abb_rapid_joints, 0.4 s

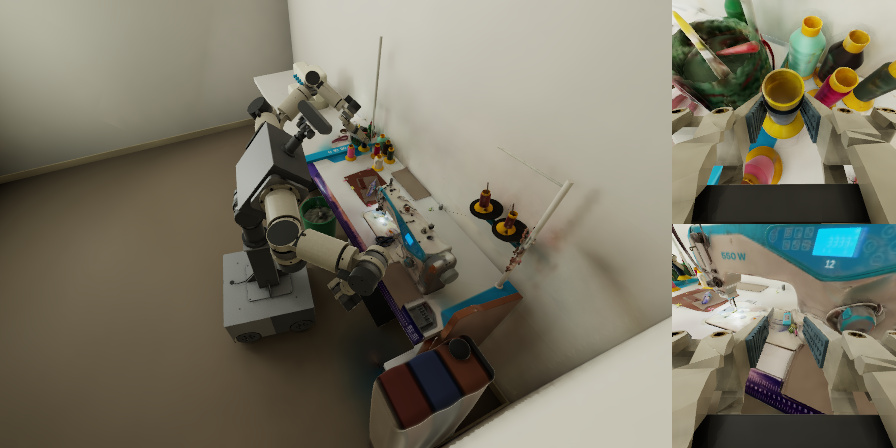R joints 45 49 76 116 -73 -86 -18, 560 -351 134, 79 51 -34, 54 -84 0, 36. L joints -70 63 47 -91 107 -62 76, 722 474 99, 53 38 -76, 59 -81 1, 34. Base. Head 40 44. Camera 183 -1080 1254, 15 63 -76, 97 -23 0
T_ROB_R: MoveAbsJ [45.3,48.9,76.0,115.5,-72.8,-86.2,-18.1], vmax, fine, tool0;
T_ROB_R: g_MoveTo 35.9;
T_ROB_L: MoveAbsJ [-69.6,62.7,46.7,-91.2,106.8,-62.4,75.9], vmax, fine, tool0;
T_ROB_L: g_MoveTo 33.5;
Set_base [0.0,0.0,0.0];
Set_head [40.0,43.5];

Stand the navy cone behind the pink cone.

T_ROB_R: g_MoveTo 35.5;
T_ROB_L: MoveAbsJ [-66.7,63.7,47.7,-91.1,109.1,-61.1,72.9], vmax, fine, tool0;
T_ROB_L: g_MoveTo 0.0;
Set_base [-0.1,0.0,0.0];
